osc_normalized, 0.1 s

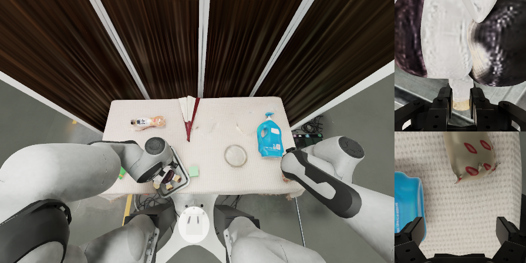R 309 -458 138, 0 -1 -100, -100 4 0, 76. L 331 135 40, 0 2 -100, 52 86 2, 17. Camera 182 -19 861, 38 0 -92, 2 -100 1

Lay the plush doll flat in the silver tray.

[0.000, 0.000, 0.000, 0.000, 0.000, 0.000, -0.78, 0.000, 0.002, 0.003, 0.000, 0.000, 0.000, 1.00]
